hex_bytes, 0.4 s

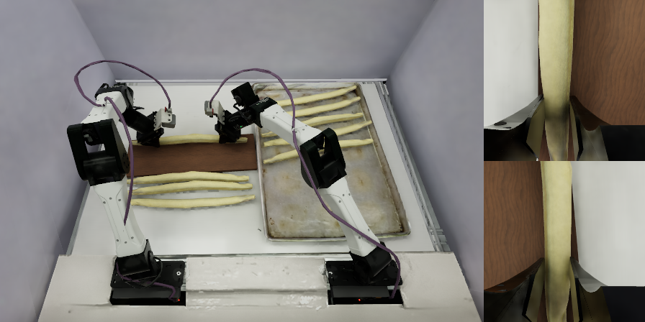R -72 817 568, -77 63 3, 1 -3 100, 28. L -295 819 554, 53 84 10, 15 2 -99, 27. Camera 859, 1 87 50, 100 -1 0

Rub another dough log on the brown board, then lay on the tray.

8327EE7D1807801807DAC81A8147DD800800800DC9
